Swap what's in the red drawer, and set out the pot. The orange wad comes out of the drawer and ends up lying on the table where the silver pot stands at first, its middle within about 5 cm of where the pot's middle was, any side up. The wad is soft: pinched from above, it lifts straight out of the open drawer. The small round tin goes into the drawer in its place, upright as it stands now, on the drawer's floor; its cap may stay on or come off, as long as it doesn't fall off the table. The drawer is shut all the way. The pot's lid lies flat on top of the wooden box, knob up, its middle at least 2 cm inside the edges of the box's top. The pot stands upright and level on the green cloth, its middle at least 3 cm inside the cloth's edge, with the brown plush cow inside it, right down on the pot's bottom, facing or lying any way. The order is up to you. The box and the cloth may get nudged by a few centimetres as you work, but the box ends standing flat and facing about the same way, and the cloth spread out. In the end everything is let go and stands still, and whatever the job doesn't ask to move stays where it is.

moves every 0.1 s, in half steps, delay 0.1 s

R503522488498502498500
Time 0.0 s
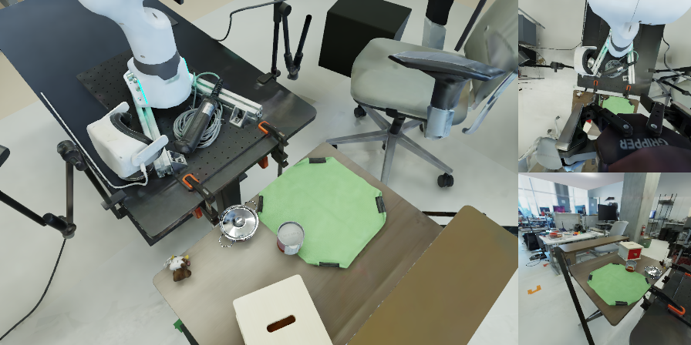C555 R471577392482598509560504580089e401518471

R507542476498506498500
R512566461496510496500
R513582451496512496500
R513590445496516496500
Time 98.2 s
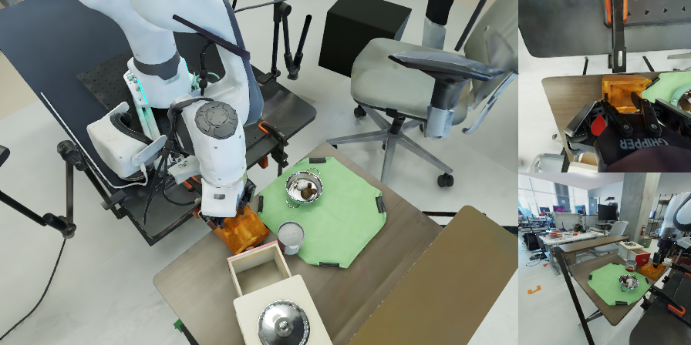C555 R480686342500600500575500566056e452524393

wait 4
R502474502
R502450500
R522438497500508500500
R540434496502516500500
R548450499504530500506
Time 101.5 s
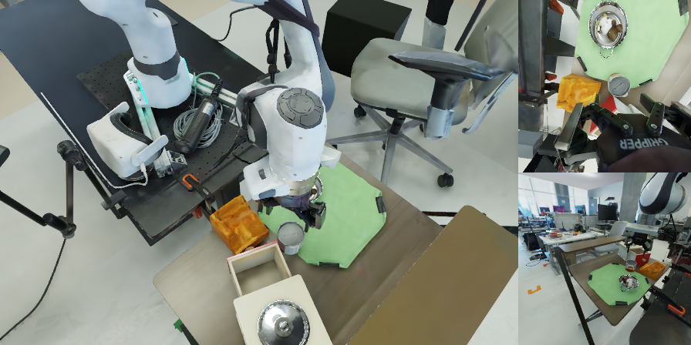C555 R514674334502600498588497452089e467526402

R510516495504506504500
R508516494504506506500
R508516494504504506500
R508514494504502504500
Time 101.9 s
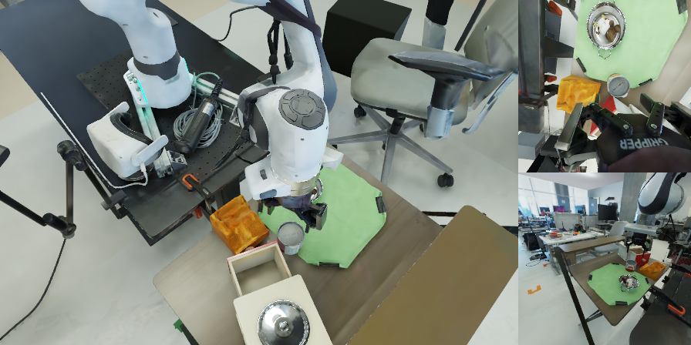C555 R515675334501600499587498451089e468526402

R506510496
R502506498
hold
hold
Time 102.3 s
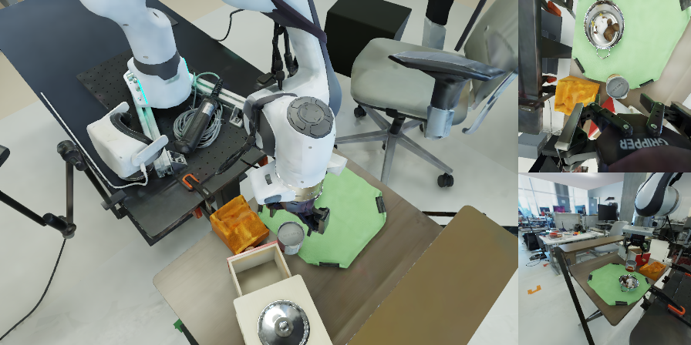C555 R516677333500600500587500450089e470528401

R500496502
R500496502
R500496502
R500496502
R500496502
R500496502
R500496502
R500496502
R500496502
R500496502
R498496504
R498498504
R498500504
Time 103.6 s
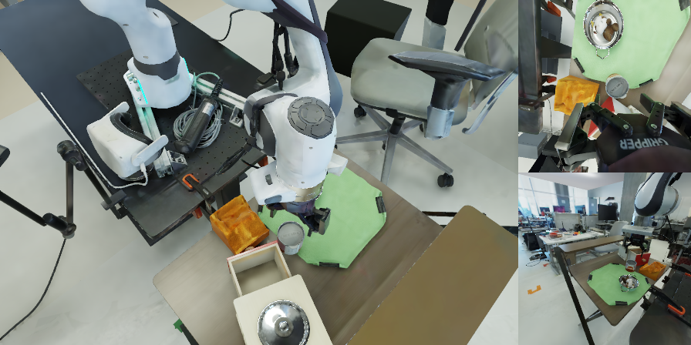C555 R516676333500600500587500450089e470528401

R498500504
R498502504
R502520500
R506538496
R510552495
R511562491
R515564483
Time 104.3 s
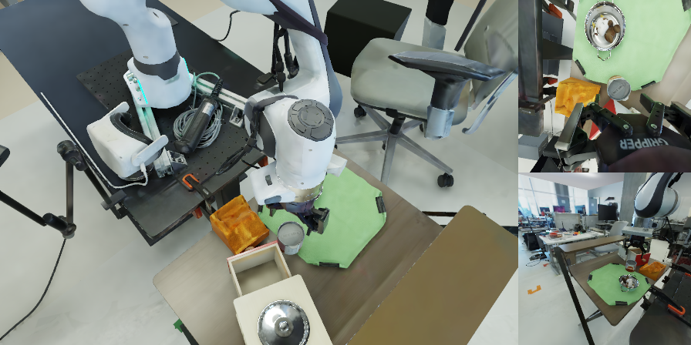C555 R515679335499600502587502450089e471529400

R517558477
R517552473
R513544475
R511540477496498496500
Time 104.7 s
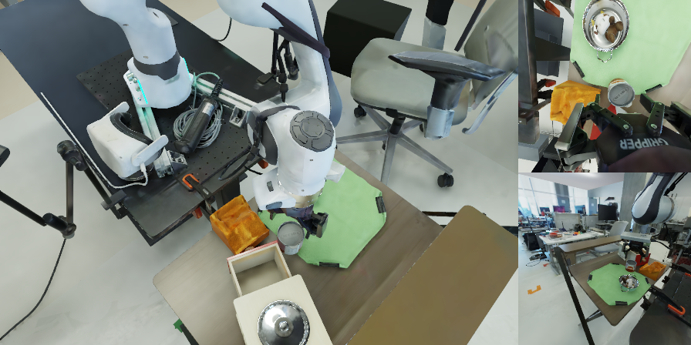C555 R516685336498600502586503450089e473533398

R507536480496498496500
R507536482496498496500
R507534482494498496500
R509528482494498496500
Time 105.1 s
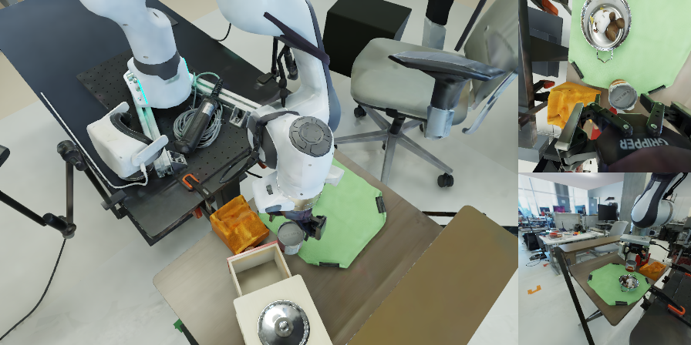C555 R515687336498600502586503449089e474534397

R509524480494498496500
R509520480496496496500
R509518480496496496500
R509518480496496496500
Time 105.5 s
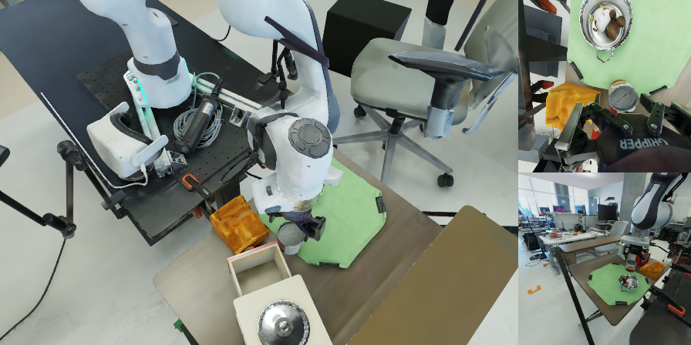C555 R516689336498600502586502449089e475535396

R507516482
R505514488
R504508492
R504502496
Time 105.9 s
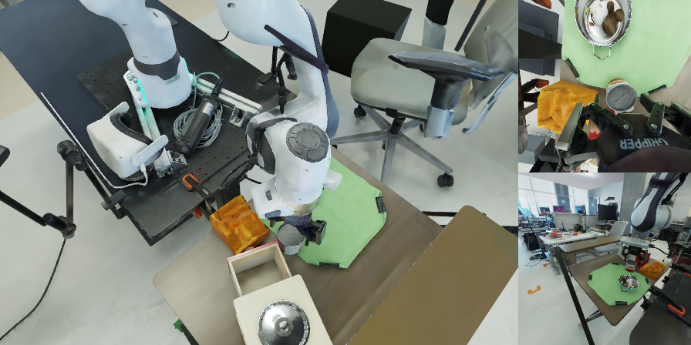C555 R516691334500600500587500450089e475537395

hold
R500496502
R498496504
R498496504
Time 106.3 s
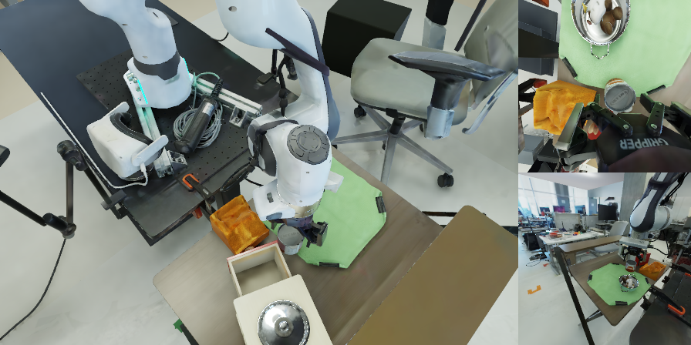C555 R517691333500600500587500450089e476537394

R498496504
R498496504
R498496504
R498496504
R498496504
R498496504
R498496504
R498496504
R498496504
R498496504
R496498504
R496498504
R498500504
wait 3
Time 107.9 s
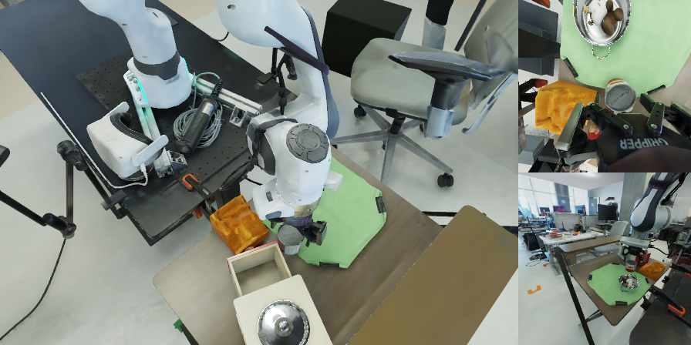C555 R517691333500600500587500450089e475537395

hold
R500500500500500500460
R500500500500500500460
R500500500500500500460
R500500500500500500460
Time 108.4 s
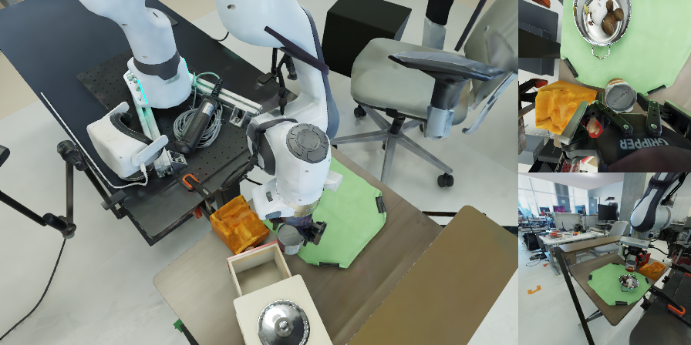C555 R517691333500600500587500450072e475537395

R500500500500500500460
R500500500500500500460
R500500500500500500460
R500500500500500500460
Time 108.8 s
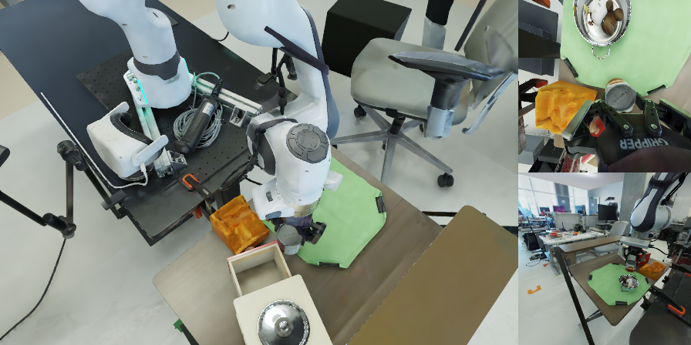C555 R517691333500600500587500450066e475537395

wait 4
R500476500
R500454500
R498412500
R496380502
R494354502
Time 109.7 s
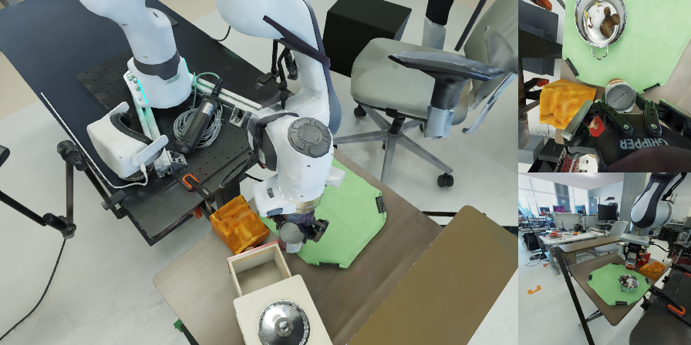C555 R517685333501600500587499450066e473534397

R490342503
R476370493500488504490
R465402482498478504490
R456448468498464506490
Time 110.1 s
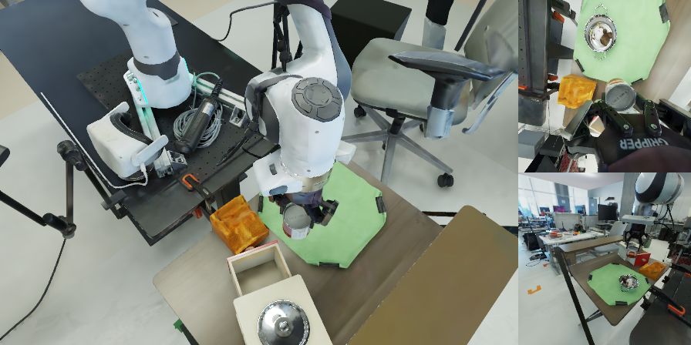C555 R518664332502600501588498453066e466523404

R450482455498454506490
R447500445498450506490
R449506439498448506490
R455506436498446506490
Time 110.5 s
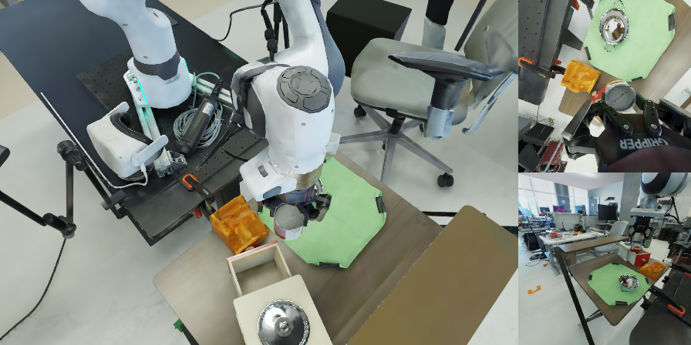C555 R511659327502600500597498475066e460520405

R461506434498446504490
R465508432500446504490
R467510432500446506490
R471512432500444506490
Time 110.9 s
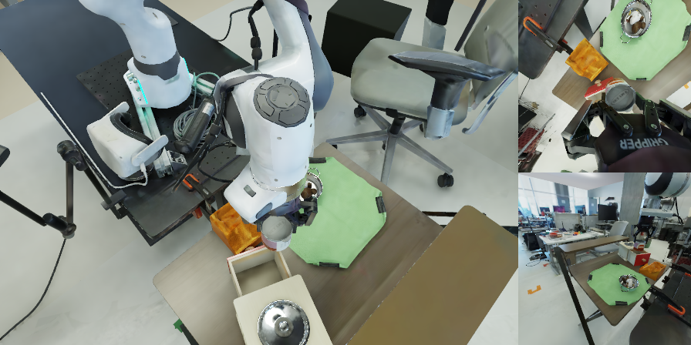C555 R506658322502600501600498498066e458521403

R475514435498444506490
R477516441498448504490
R479516445498452504490
R484514455500464506490
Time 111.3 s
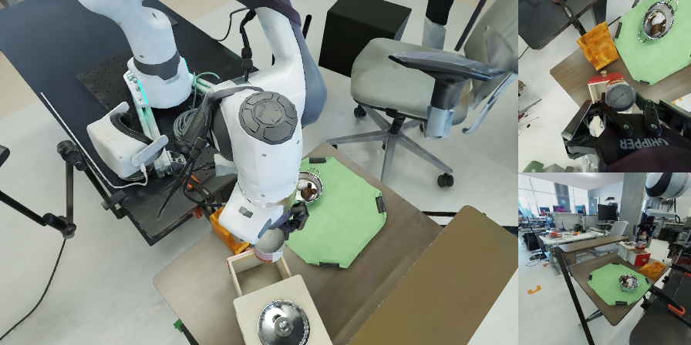C555 R501659315502600501596498527066e457522399

R488516457500478506490
R492518462500488506490
R492520462498492504490
R490522461498494504490
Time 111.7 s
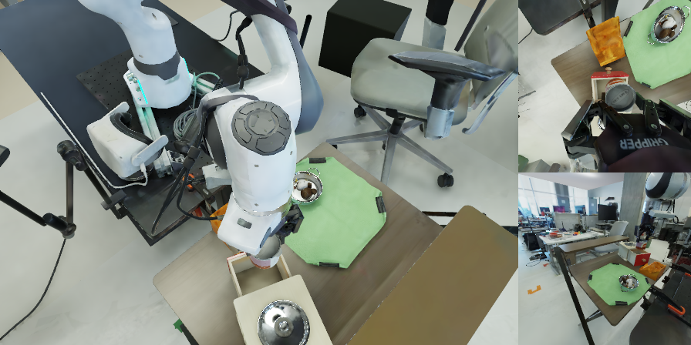C555 R500659313502600501594498534066e456523397

R488522459498496504490
R492520460
R496518464
R498514468
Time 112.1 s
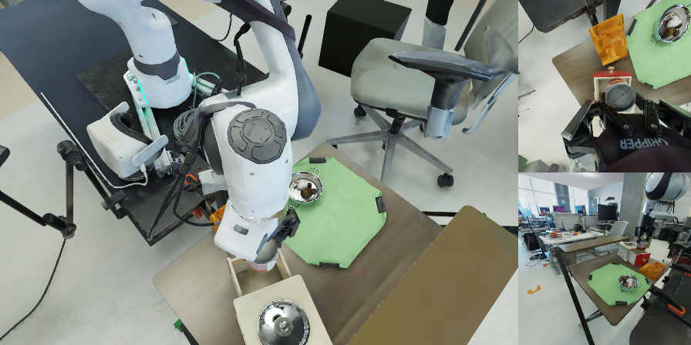C555 R498661312501600501594498535066e457524396

R500512470
R500512470
R500510470
R499512474
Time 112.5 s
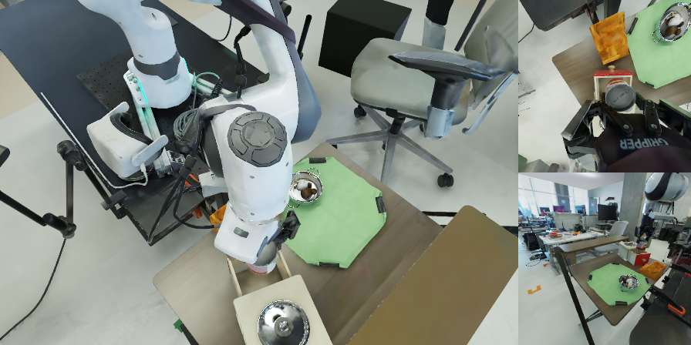C555 R498661310501600501593499536066e457525395

R499510482
R501506490
hold
hold
